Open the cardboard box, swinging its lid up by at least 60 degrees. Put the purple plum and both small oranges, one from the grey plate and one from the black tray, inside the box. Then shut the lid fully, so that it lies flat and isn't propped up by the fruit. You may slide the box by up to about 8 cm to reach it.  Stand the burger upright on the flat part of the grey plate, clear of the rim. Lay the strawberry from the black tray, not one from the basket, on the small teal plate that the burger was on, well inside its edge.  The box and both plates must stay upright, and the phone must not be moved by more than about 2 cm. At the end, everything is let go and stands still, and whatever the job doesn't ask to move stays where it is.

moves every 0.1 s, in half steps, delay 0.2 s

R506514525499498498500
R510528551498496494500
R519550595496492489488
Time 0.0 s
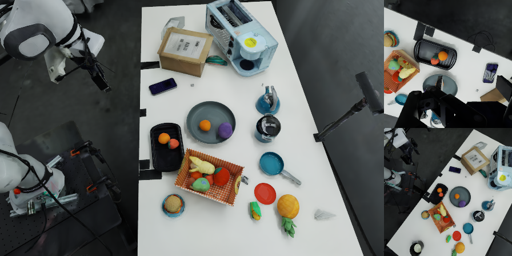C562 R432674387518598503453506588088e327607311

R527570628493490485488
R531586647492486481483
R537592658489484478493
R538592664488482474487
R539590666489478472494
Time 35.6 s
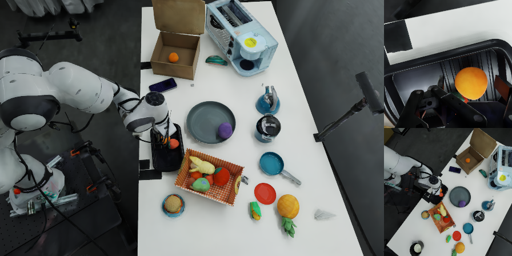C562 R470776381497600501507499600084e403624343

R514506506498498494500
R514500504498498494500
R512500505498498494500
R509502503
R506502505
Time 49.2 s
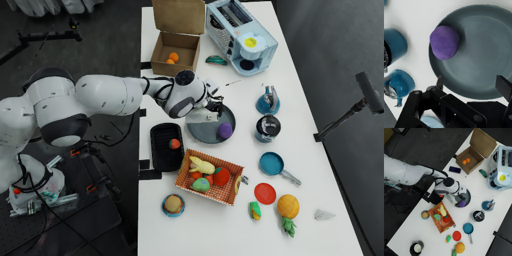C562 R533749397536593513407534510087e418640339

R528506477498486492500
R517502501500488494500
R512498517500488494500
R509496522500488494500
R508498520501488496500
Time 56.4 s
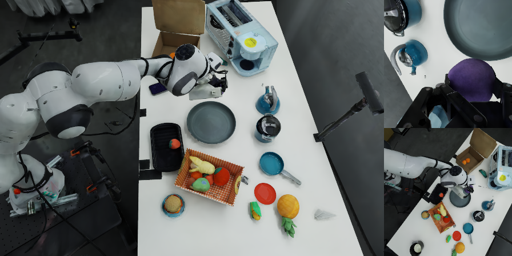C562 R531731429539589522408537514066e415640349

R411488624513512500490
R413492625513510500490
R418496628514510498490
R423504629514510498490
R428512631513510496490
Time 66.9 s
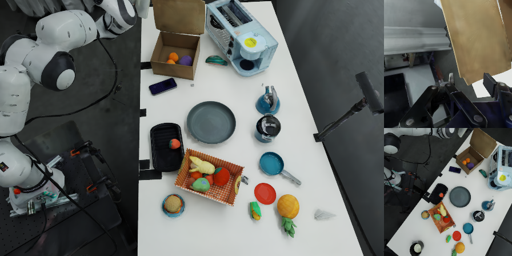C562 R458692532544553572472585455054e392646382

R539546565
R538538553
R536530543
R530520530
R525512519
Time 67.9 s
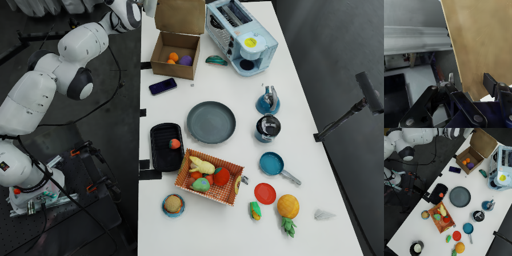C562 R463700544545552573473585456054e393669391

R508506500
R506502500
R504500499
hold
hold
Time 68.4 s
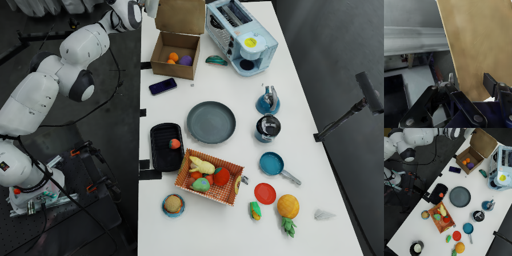C562 R464701544544553572472585455054e393672392

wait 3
R495504476
R490508453498504501500
R486514427498508501500
R487516404496512501500
R487522383490518507500
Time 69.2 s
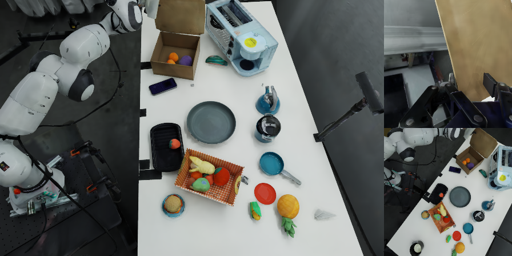C562 R464702543544552573473585455054e393669391

R484528369483522514500
R485528379484522515500
R483534378484522515500
R482538376482526516500
R483538384484526515500
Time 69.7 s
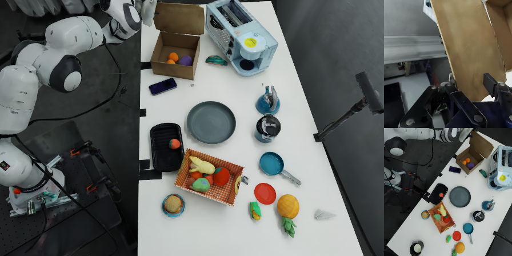C562 R463705529549557566466582454054e391649385

R480546389488526510500
R479552393494526506500
R482556401497524503500
R482562409501522502500
R483566417504520501500
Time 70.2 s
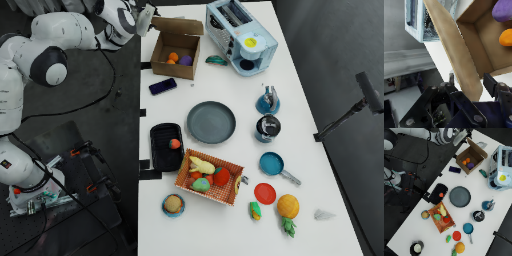C562 R461715514554565554456576452054e386639382

R483562426507518502500
R484566434507516502500
R484570442508514504500
R488562454506512505500
R488570455506512505500
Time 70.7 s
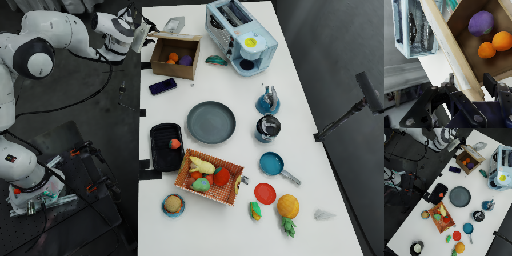C562 R459729503561563548453577457054e378638384

R488572455504512505500
R489558464504508505500
R487542458502508508500
R486524454503508510500
R486514450503508510500
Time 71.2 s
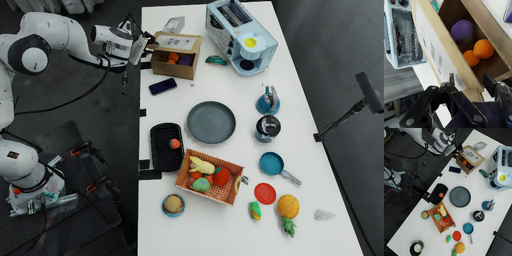C562 R457741496563564543449577460054e374640387

R488504454502506508500
R484496455502506508500
R483490457502506508500
R483486457502506508500
R483486457502506508500
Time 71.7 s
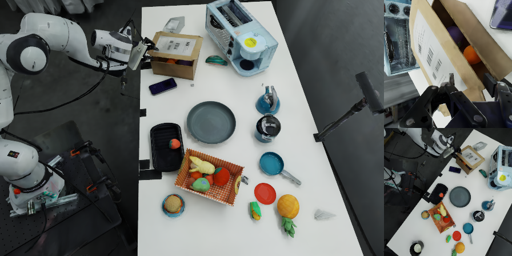C562 R457745492563566541446575461054e373640387

R484486457502506508500
R485488459502506508500
R486488460502506506500
R485488467502506506500
R487486473504506505500
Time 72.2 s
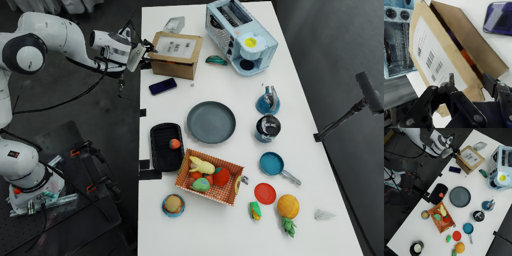C562 R455745488562568539444573461054e373637386

R488486476503504503500
R491486478503504503500
R492488480503504503500
R493488479503504503500
R494488481
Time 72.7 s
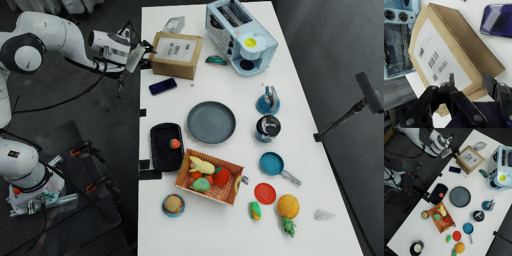C562 R455745487562569539443573461054e372636385

R496490487
R496494493
hold
hold
R501504504
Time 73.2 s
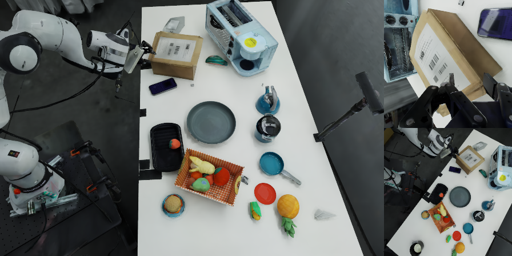C562 R454743484562569538442573464054e372633383

R501502504
R502502506
R502502506
R502502506
R502502506
R502502506
R502502506
R509492495502510508500
R516480485502518514500
R530462468504534526500
R538444448502544535500
R540430427503552543500
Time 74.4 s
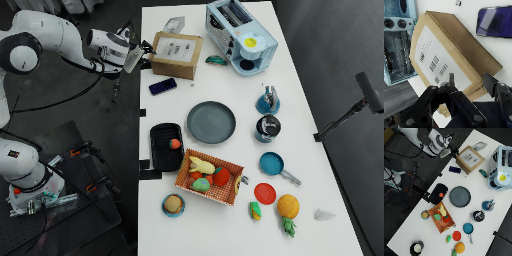C562 R455742484561570537437571469054e373632382

R533424412502554547500
R527424399501554550500
R521428393501554550500
R517432373501554550511
R515436359501554550511
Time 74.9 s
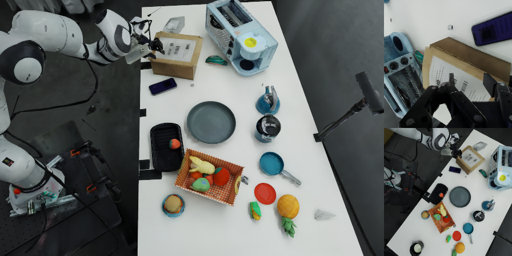C562 R467728473550584520414550504054e381624370

R508450338500544542522
R502462324500534534513
R492478312500526527518
R482488307499524523509
R479492305498522521509
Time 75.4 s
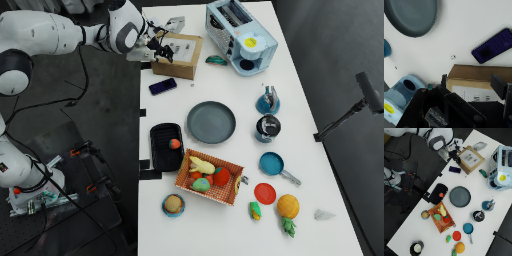C562 R475718450537592511410532531077e382617357

R477494306500520521500
R479494305500520521500
R480496307500520521500
R482496309502520518500
R482498313502520518500
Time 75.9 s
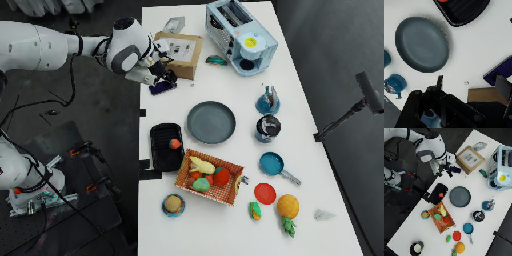C562 R480716413529596505415523547087e376609342

R483498317503520518500
R482498321504520520500
R485498323504520520500
R486498326504520520500
R487504330505520517500
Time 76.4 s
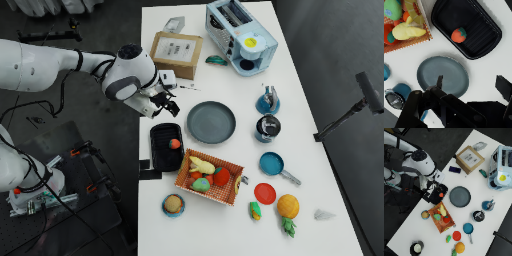C562 R483716381523597502422517560087e371605332

R488512334505518517500
R489526338507518517500
R491538342508518519500
R494554347507518517500
R499570354507518517500
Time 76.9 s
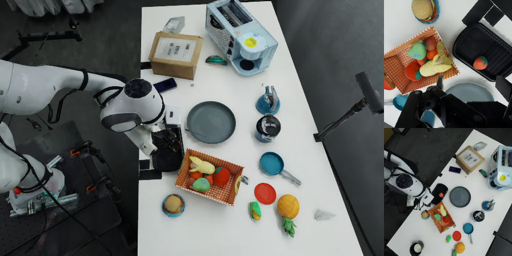C562 R485719347515599500431511572087e370605325

R503590363505516517500
R510604369505516515500
R520612383504514511500
R527614393503512510500
R526598416504508507500
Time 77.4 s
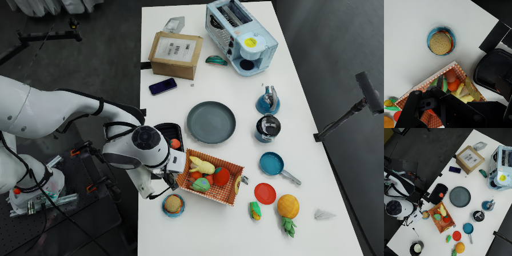C562 R484733316506600501443502582087e379607324

R527582437504506505500
R523550466
R519526488
R517508501
R513500507503496497500
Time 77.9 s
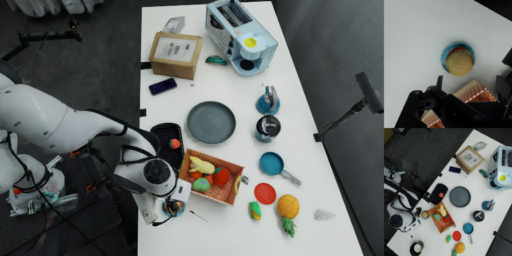C562 R486747303501600500448501585087e392613326

R511500507506496498500
R506502506
R503504503
R499504498
R499504498
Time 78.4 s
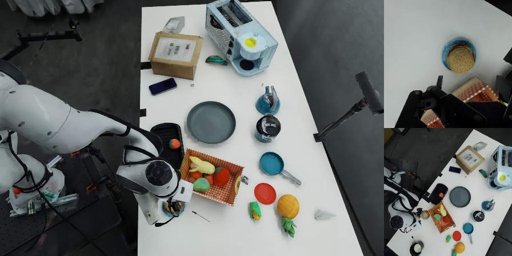C562 R488747304503600502447500584087e393613326

hold
hold
hold
hold
hold
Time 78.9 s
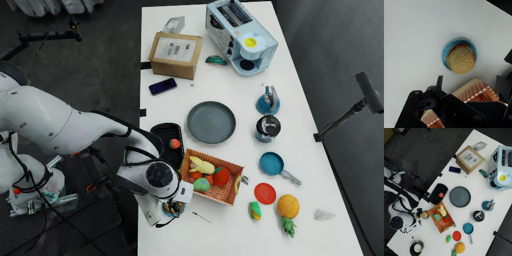C562 R488748304503600503446499584087e394614326

R495526497
R494554494498502501500
R493592492
R497620490497502499500
R500622492
R502612493
R506584494
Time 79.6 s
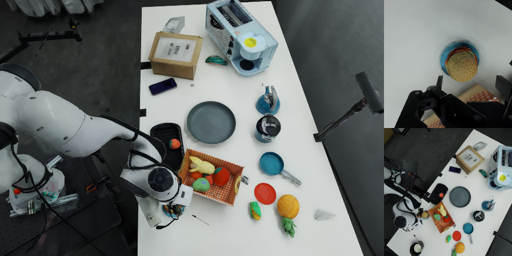C562 R487759304502600503447498585087e400618326

R511560495
R513532496
R511514495
R509502495
R507498496
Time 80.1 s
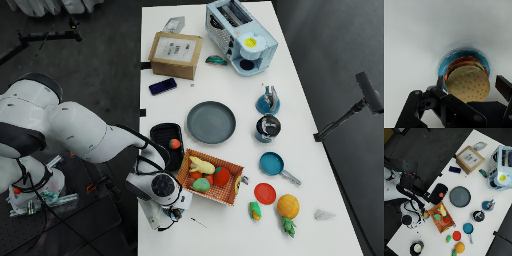C562 R487774303501600503448498585087e409626327

R505496496
R504498499
hold
hold
hold
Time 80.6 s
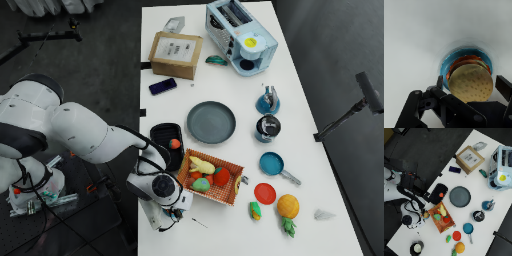C562 R488774303502600502447499585087e409626327

R496500499
R496500499
R496500499
R496500499
hold
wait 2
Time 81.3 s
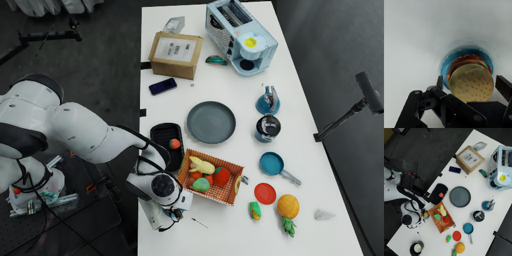C562 R488774303503600502447500585087e409626327

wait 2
R500498500500500500460
R500498500500500500460
R500498500500500500460
R500498500500500500460
R498500501500500500460
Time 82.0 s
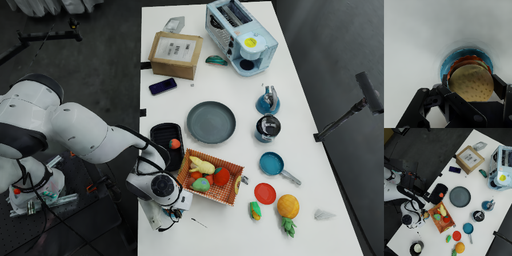C562 R488774303503600502447500585069e409626327

R498500501500500500460
R500500500500500500460
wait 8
R500470500
R500440500
R499390503
R495346504
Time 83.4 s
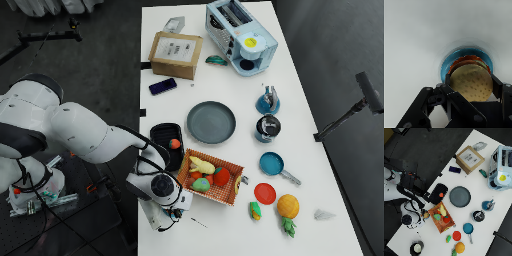C562 R488773303503600502447500585065e408625327

R495318525
R498306547501504504490
R507328584500504506490
R520352611500504506490
R537390633498504507490
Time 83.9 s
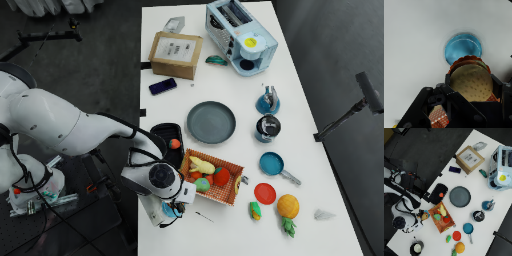C562 R492744307505600503445500584065e395615326

R551420645495504506490
R561448651494504506490
R568466653492504507490
R575482653492504507490
R582494650490504507490
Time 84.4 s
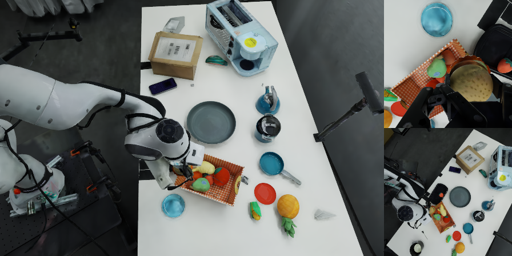C562 R500727337506600506444498583065e389612331

R587510651490504507490
R589522650490504507490
R589538652490504507490
R589552652489506505490
R589568652491506505490
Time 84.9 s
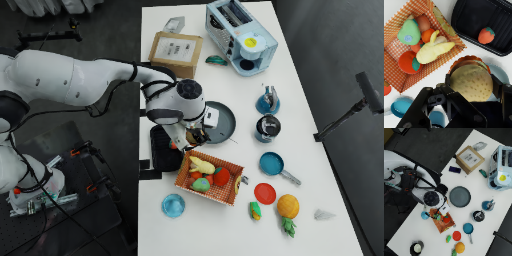C562 R512726367505600506442498581065e398620341

R589580650491506505490
R584590642491504505490
R579596634491504505490
R567584607491506505490
R556572585492506502490
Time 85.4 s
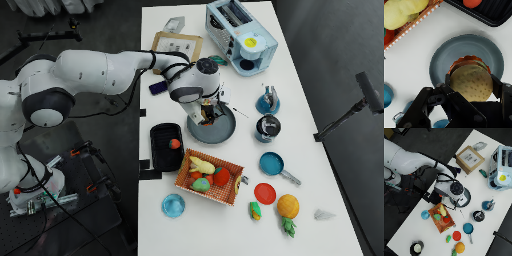C562 R524737395504600506441498581065e412638352

R539548553492506502490
R525528528492506502490
R512514513492506502490
R506506505492506502490
R501506502492506502490
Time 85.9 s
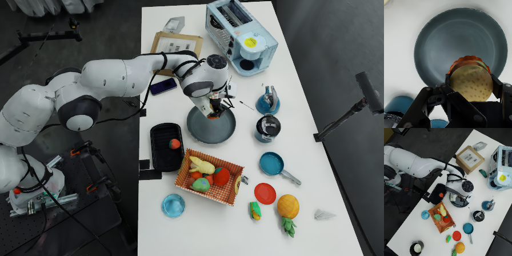C562 R531746405504600505441498581065e419654357

R497508499493506504490
R501508497492506502490
R504506499494504500490
R506502498
hold
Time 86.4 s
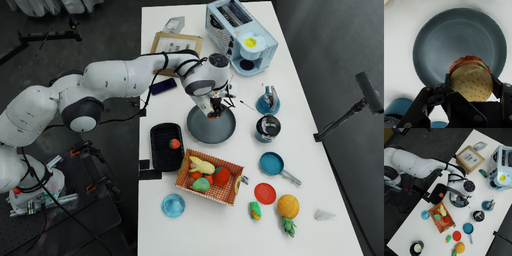C562 R531746405502600503443498582065e420657358

hold
R498496501
R496498501
R496498499
R497500499
